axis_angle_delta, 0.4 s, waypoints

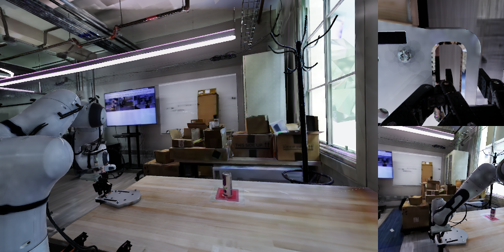R 579 368 -3, -1 -1 -100, 1 100 -1, 37. Camera -210 -496 470, 95 30 -4, 30 -95 -6

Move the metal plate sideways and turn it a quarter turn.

position: -0.2 0.2 0.1; rotation: 0.35 0.69 -0.64 0.4; gripper: 3.6
